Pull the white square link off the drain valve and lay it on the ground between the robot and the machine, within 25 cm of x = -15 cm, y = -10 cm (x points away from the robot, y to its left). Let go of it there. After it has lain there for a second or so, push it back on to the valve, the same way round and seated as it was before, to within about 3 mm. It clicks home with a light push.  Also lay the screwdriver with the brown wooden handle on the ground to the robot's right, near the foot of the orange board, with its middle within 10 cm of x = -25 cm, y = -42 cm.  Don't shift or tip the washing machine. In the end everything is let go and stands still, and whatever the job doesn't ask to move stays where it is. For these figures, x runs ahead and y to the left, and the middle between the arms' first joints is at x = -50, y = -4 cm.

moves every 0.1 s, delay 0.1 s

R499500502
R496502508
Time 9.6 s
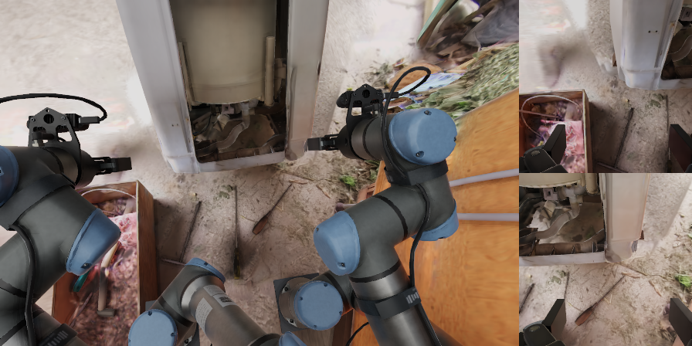C566 R555644337491588547599502516087 L425647319496588547599498512088

R491504517502500500500
R485506528504500500500
R480509536505500499500
R476513543505500499500
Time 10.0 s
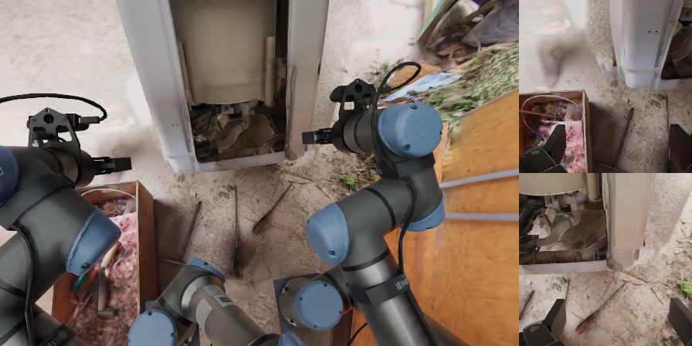C566 R552646344491586550599501516087 L425647319496588547599498512088

R471516547506500499500
R467520551507500500500
R463524553507500500500
R461528554508501500500
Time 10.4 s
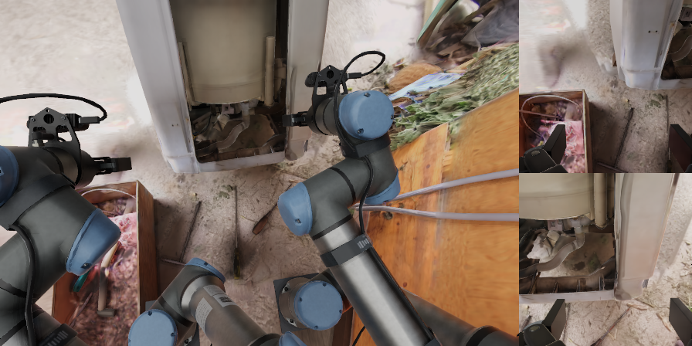C566 R541651361492582557599499516087 L425647319496588547599498512088

R458532553508501500500
R455535551509501500500
R454539548509500501500
R454542543509501501500
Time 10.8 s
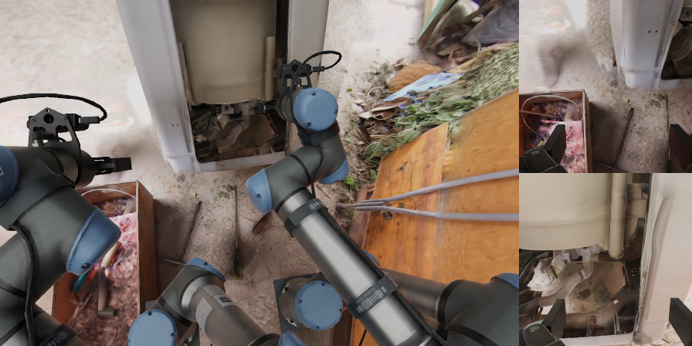C566 R526663380492576565599498515087 L425647319496588547599498512088

R455545538509501501500
R456546532509501502500
R459547526510501502500
R462547520509501503500
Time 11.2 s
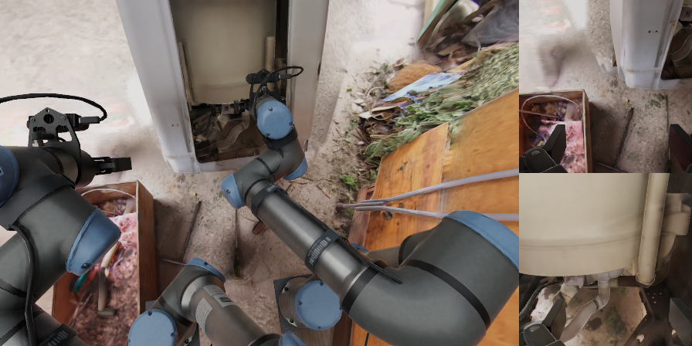C566 R510678394491567574599498514087 L425647319496588547599498512088

R465547515509501503500
R469546510508501503500
R473545505508501503500
R477542501508502503500
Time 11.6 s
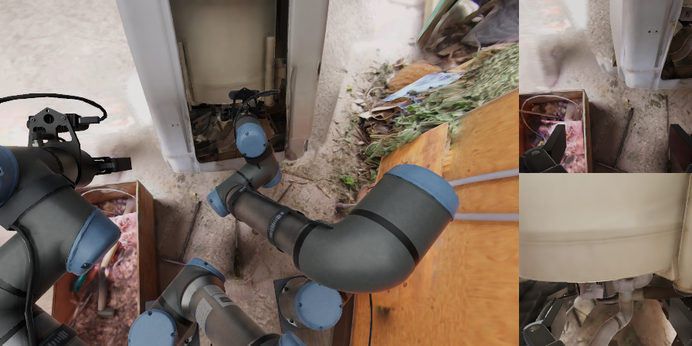C566 R498695399490558581599500512087 L425647319496588547599498512088

R481539498507501504500
R485535496506501503500
R489531494505501503500
R491527493505501503500
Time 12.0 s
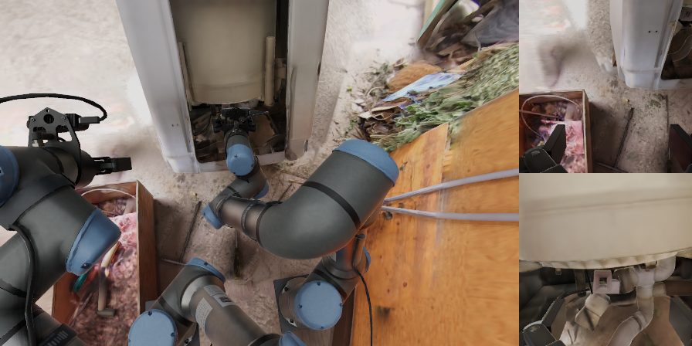C566 R492708399489550586599503511087 L425647319496588547599498512088

R493523493504501503500
R495519494503501502500
R497513495502501501500
R499508497
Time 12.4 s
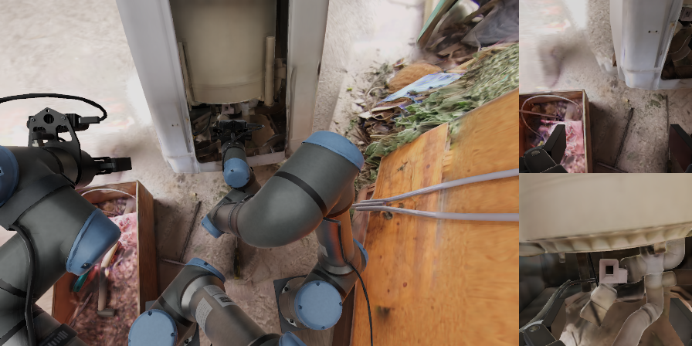C566 R489716396489546588599506510087 L425647319496588547599498512088

R500504498
hold
hold
hold
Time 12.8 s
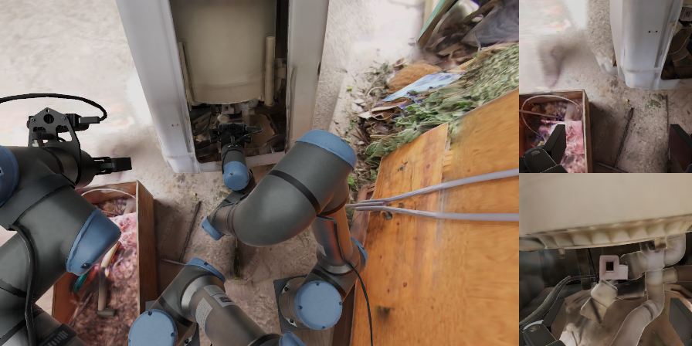C566 R489717396489545589599506510087 L425647319496588547599498512088

hold
R499503506501500500460
R498505511501500500460
R498505513500500500460
R498504513500500501469
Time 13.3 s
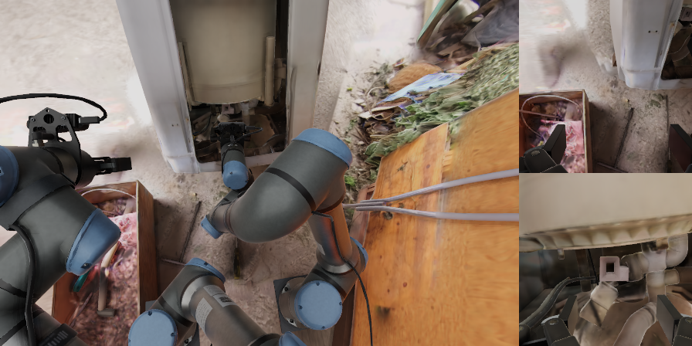C566 R489718398489544589599506510062 L425647319496588547599498512088

R498505514500500500484
R498505513500500500494
R498505512
R498505512
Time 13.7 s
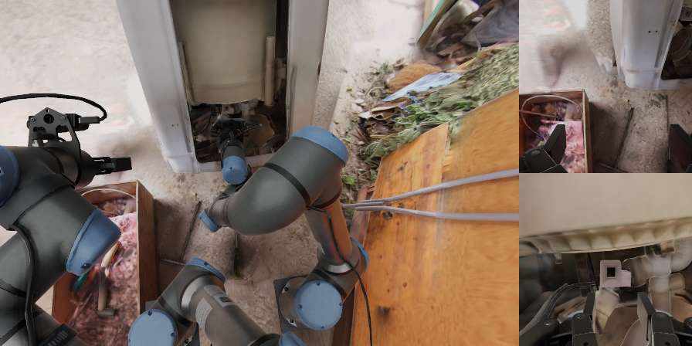C566 R488720402489545589599506510039 L425647319496588547599498512088

R498505513
R499505512
R499505511
R499505511
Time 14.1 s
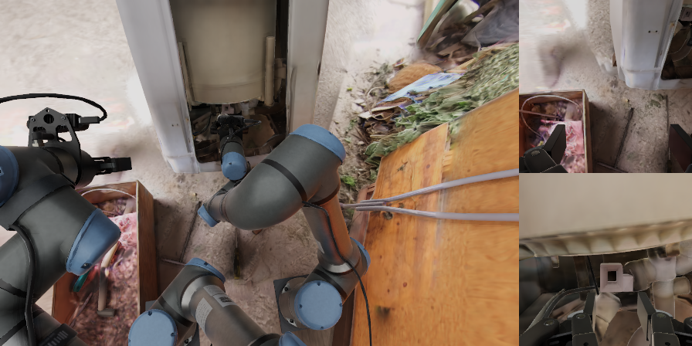C566 R487722406489545589599506510039 L425647319496588547599498512088

R498503509
R499503508
R499503508
R499503508
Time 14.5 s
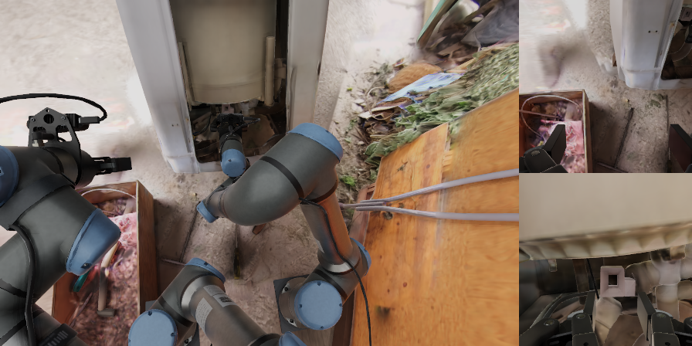C566 R487723409489545589599506510039 L425647319496588547599498512088

R499503507
R499502506
R500503506
R500501505
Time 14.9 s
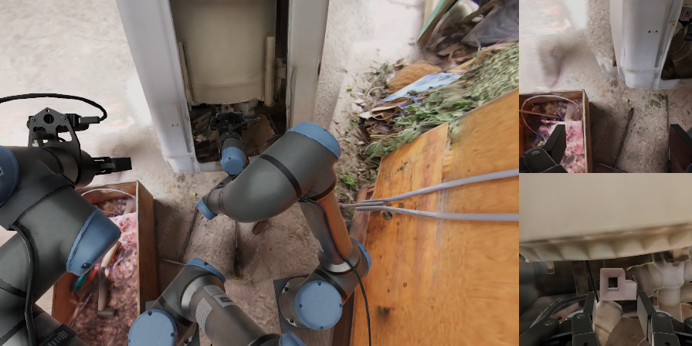C566 R486724411489545589599506510039 L425647319496588547599498512088

R500502504
R499501504
R499502504
R500501504
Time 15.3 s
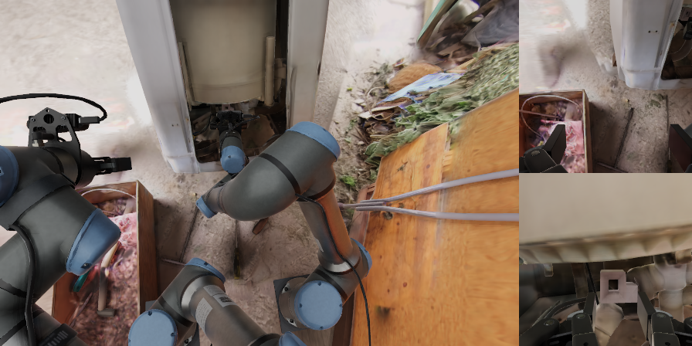C566 R486724413489545589599506510039 L425647319496588547599498512088

R500501503
R500501503
R500502503
R500502504
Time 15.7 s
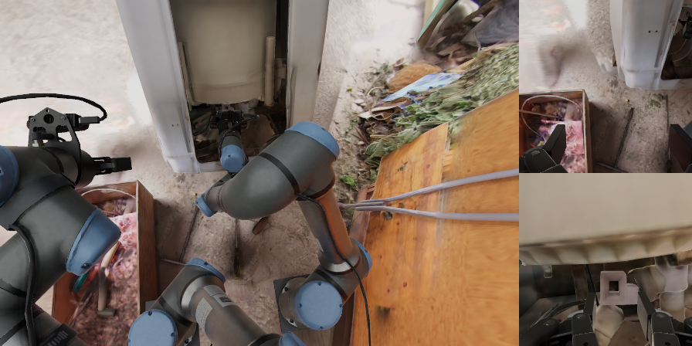C566 R486725414489545589599506510039 L425647319496588547599498512088

R500501504
R500501504
R500501503
R500501503
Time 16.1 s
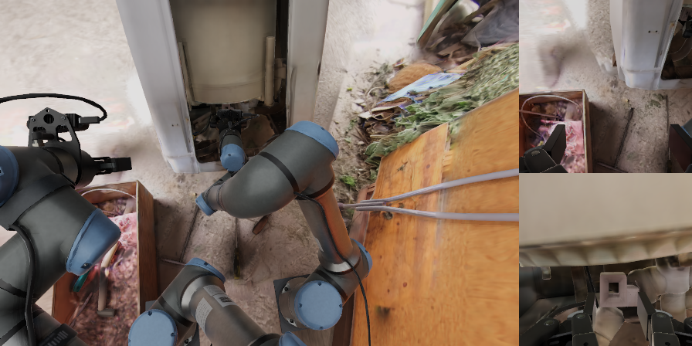C566 R486725415489545589599506510039 L425647319496588547599498512088

R500501503
R500501503
R500501502
hold
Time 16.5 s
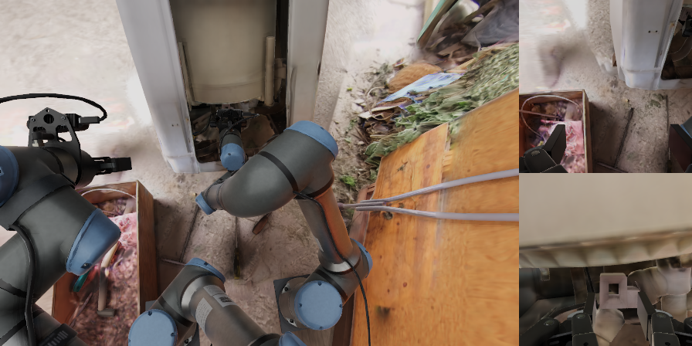C566 R486726415489545589599506510039 L425647319496588547599498512088

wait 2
R499501506
R498503511
R498503513
R499503511
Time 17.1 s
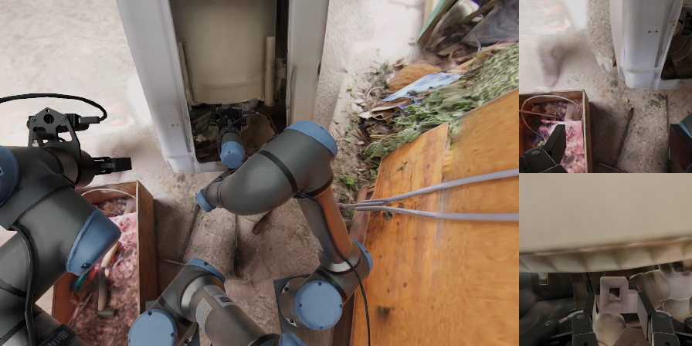C566 R485726418489545589599506510039 L425647319496588547599498512088

R499502510
R499503510
R499503509
R499503508
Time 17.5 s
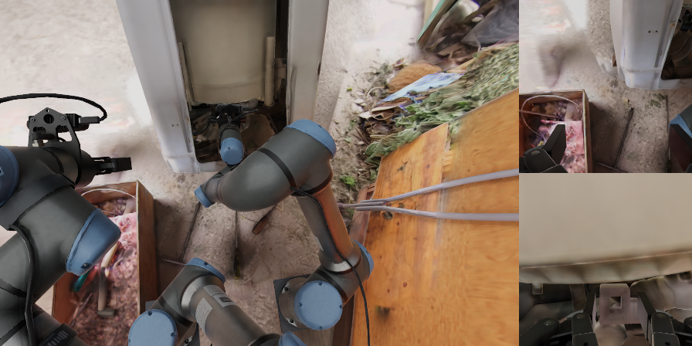C566 R485727422489545589599506510039 L425647319496588547599498512088

R499503507
R499503506
R499502506
R499502505
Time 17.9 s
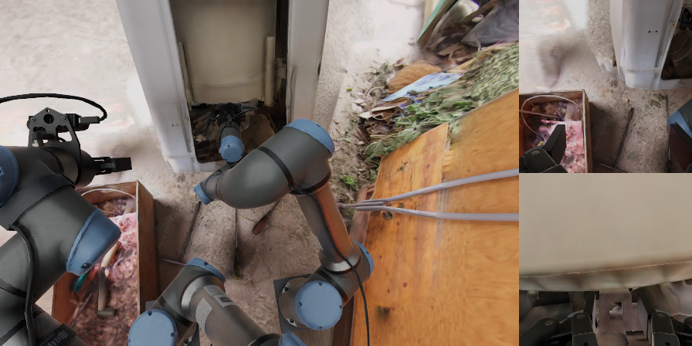C566 R485728424489545589599506510039 L425647319496588547599498512088

R499502505
R500502504
R500501504
R500502503
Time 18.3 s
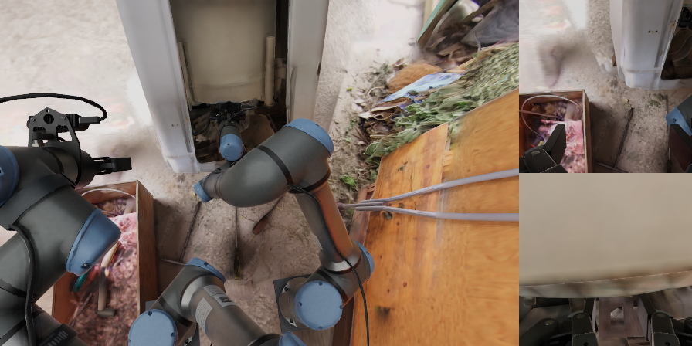C566 R484729426489545589599506510039 L425647319496588547599498512088

R499502503
R499502503
R500501503
R500502502
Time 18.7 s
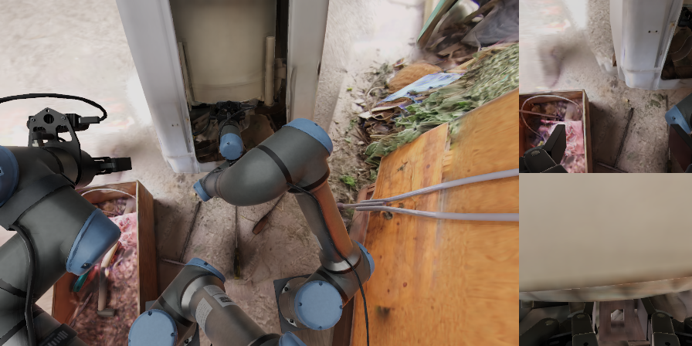C566 R484729427489545589599506510039 L425647319496588547599498512088

R500502502
R499501502
R499501503
R500501503
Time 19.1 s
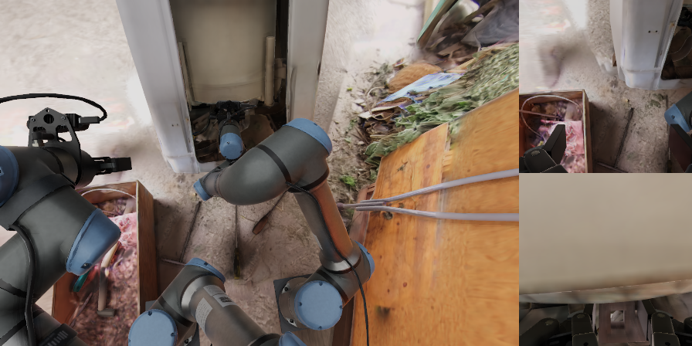C566 R484730427489545589599506510039 L425647319496588547599498512088

R500502503
R500501502
R499502502
hold
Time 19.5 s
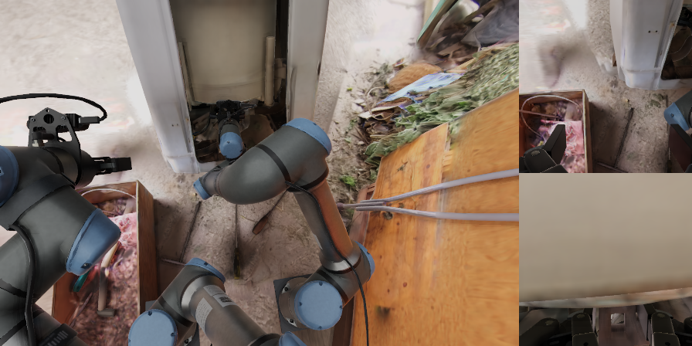C566 R484730428489545589599506510039 L425647319496588547599498512088

hold
hold
hold
hold
R500500500500499500473
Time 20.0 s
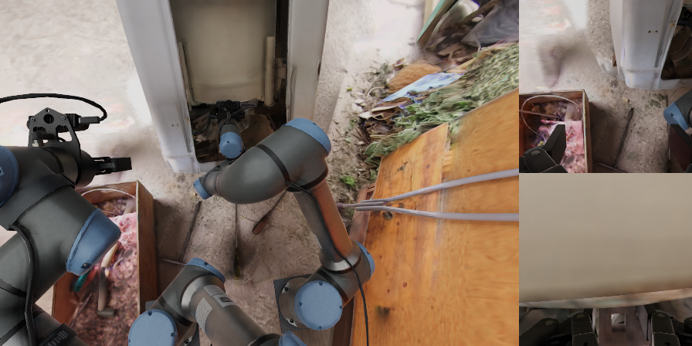C566 R484731429489545589599506510039 L425647319496588547599498512088

R500500500500499500473
R500499500500500500475
R500499498500500500481
R500499499500500499481
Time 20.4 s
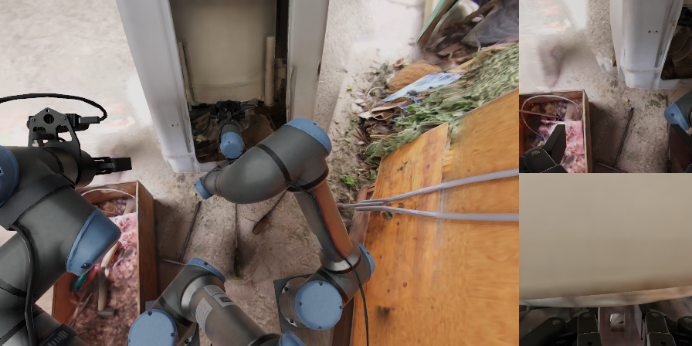C566 R484731429488545589599506510031 L425647319496588547599498512088

R500499499500500500481
hold
hold
hold
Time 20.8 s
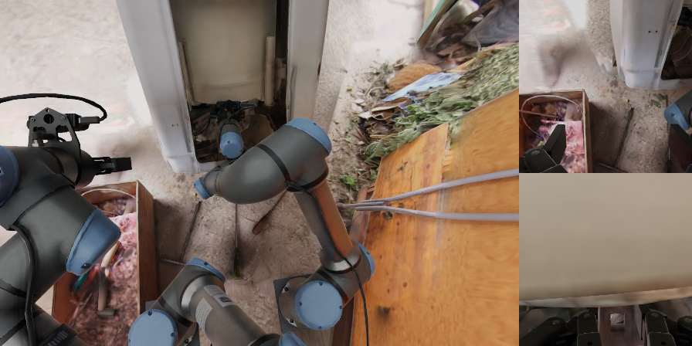C566 R484731428488545589599506510031 L425647319496588547599498512088

hold
R501497495
R501495492
R502493489
R501494491
R501493492
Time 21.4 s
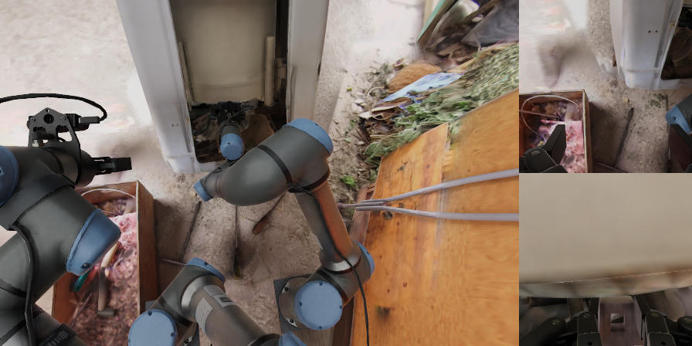C566 R485730426488545588599506510031 L425647319496588547599498512088

R500494492
R500494493
R500495493
R500495494
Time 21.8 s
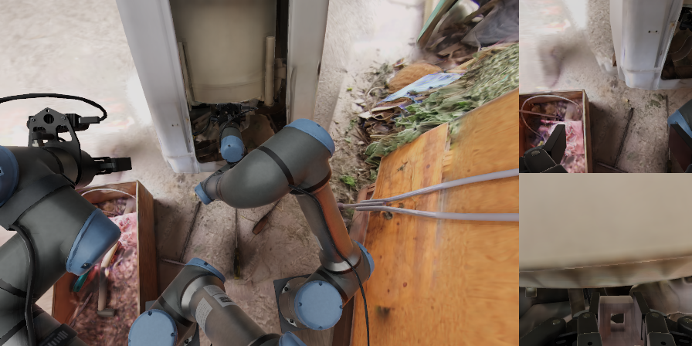C566 R485729423488545588599506510031 L425647319496588547599498512088

R500495494
R500495495
R500496496
R500496496
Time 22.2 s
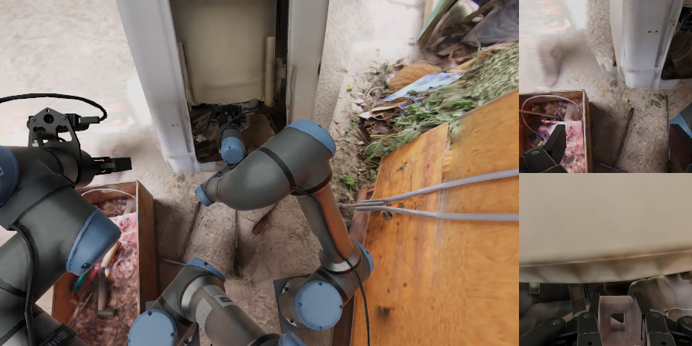C566 R485728422488545588599506510031 L425647319496588547599498512088

R500496496
R500496496
R500496496
R500497497
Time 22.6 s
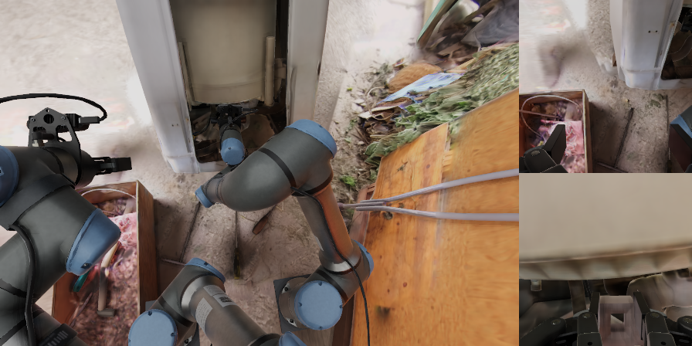C566 R486727421488545588599506510031 L425647319496588547599498512088

R500496497
R500497497
R500496496
R500497496
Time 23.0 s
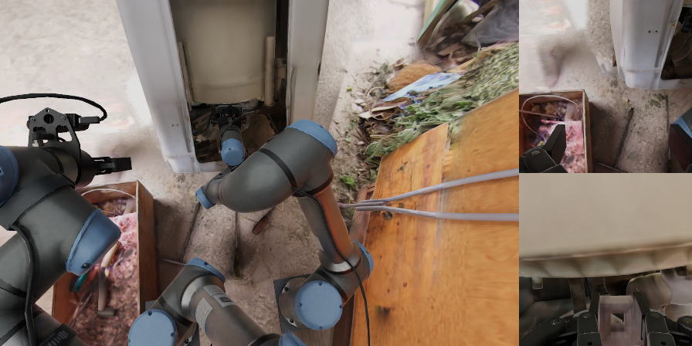C566 R486727420488545588599506510031 L425647319496588547599498512088

R500496497
R500497497
R500496497
R499497497
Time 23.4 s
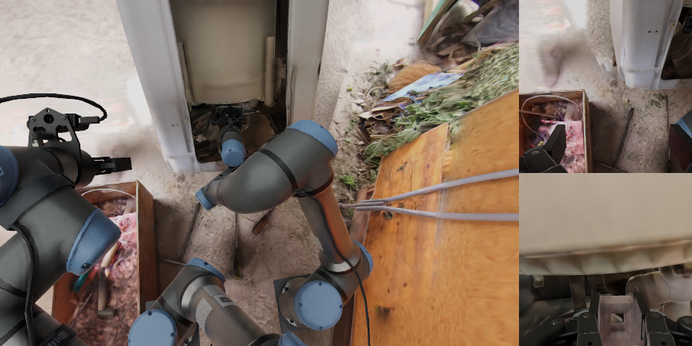C566 R486727419488545588599506510031 L425647319496588547599498512088

R499497498
R499497499
R500497499
R500497499
hold
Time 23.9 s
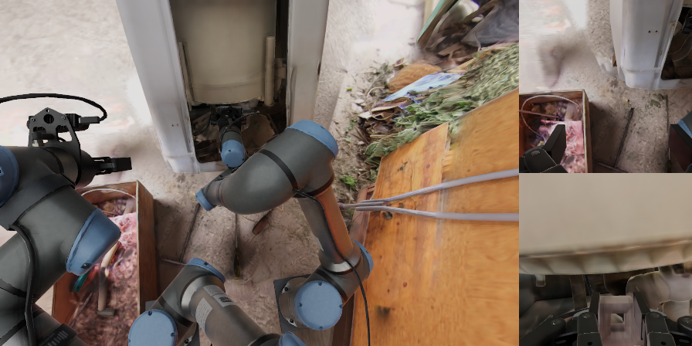C566 R486726418488545588599506510031 L425647319496588547599498512088

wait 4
R499499498
R499494493498499499490
R498488485495498499490
R499482476491497498490
R500479467489497498490
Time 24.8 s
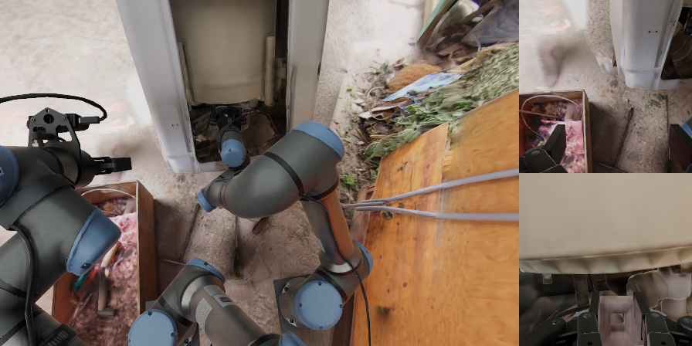C566 R486723415488548587599505511031 L425647319496588547599498512088

R505478457487496498490
R510479448486496498490
R516482439484497497490
R522486433483497496490
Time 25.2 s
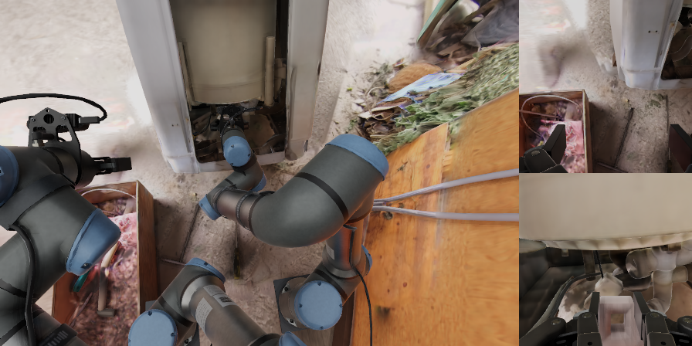C566 R488716399485562577599505515031 L425647319496588547599498512088

R529492427483498496490
R535498424483498496490
R539504424483499496490
R541508427484499496490
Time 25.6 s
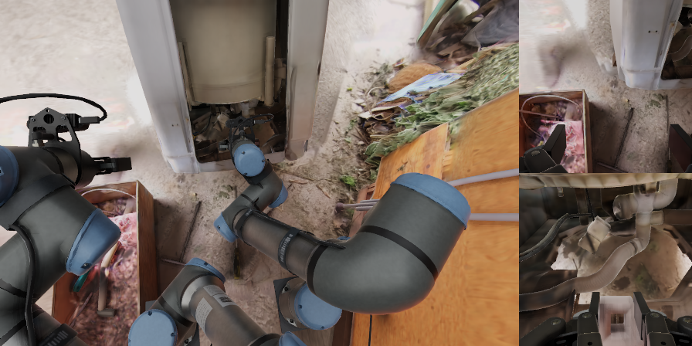C566 R498713373487578562599503516031 L425647319496588547599498512088

R541512433485500496490
R538514440487501496490
R533514450489501496490
R525512462492500497490
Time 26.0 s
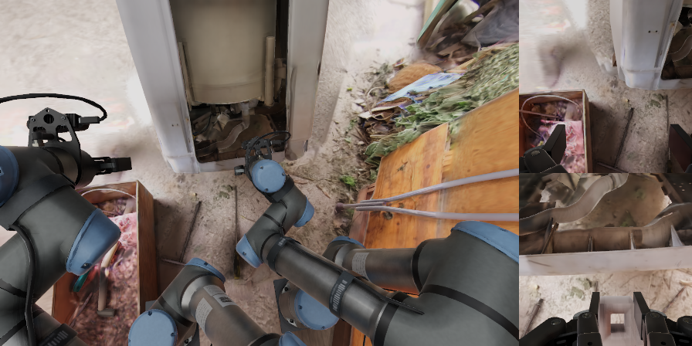C566 R512717349491588547599501516031 L425647319496588547599498512088

R516508477495500498490
R507504490
R502502497
hold
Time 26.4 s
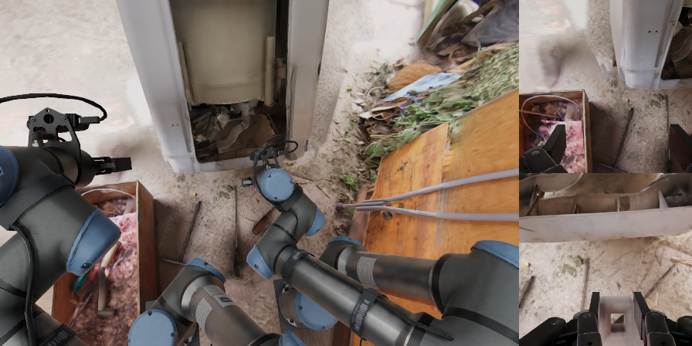C566 R518719341493591542599500515031 L425647319496588547599498512088

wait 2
R500503500
R501510503499500499490
R503521506498500498490
R506534510496500497490
R509544511495500497490
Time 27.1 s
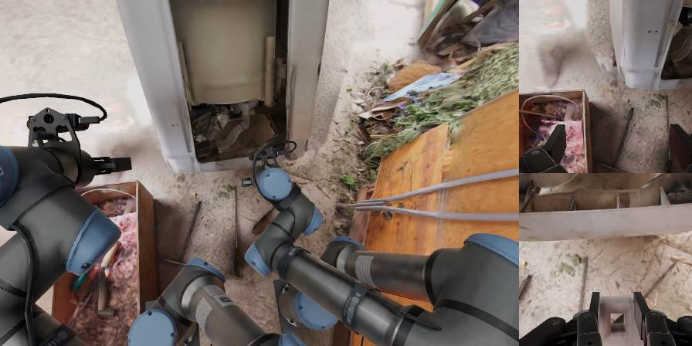C566 R518724343495591541599499516031 L425647319496588547599498512088

R513554512494500496490
R519561510494501496490
R525568508493501496490
R530572503493501497490
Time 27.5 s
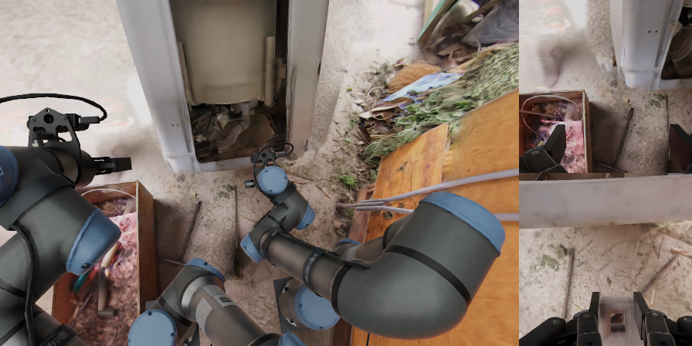C566 R523743347499594534599496515031 L425647319496588547599498512088

R535575498492500497490
R539575491492500497490
R541573485492501497490
R541568479492501498490
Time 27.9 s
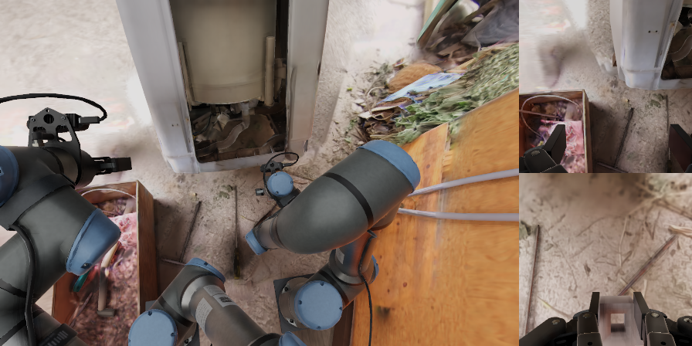C566 R535769345502597525599494515031 L425647319496588547599498512088

R540561475492501499490
R538554472493500500490
R533545472494500500490
R528536474495500500490
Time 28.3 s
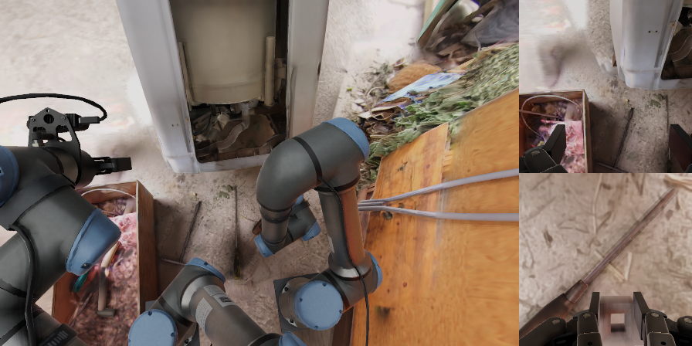C566 R549790337504599516599494515031 L425647319496588547599498512088

R521526480496501500490
R513516487
R505508494
R502502498
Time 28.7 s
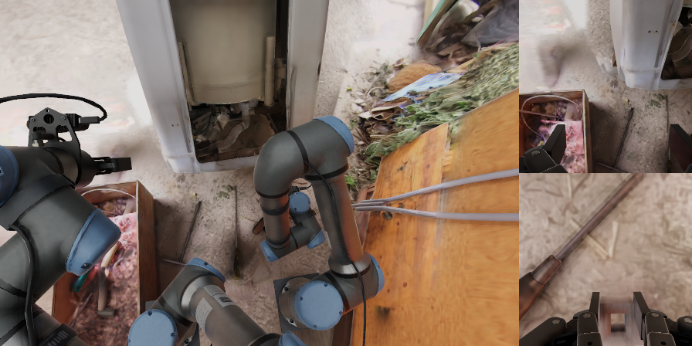C566 R556799330504599512599495515031 L425647319496588547599498512088

hold
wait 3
R500504501
R499508502
R499510503
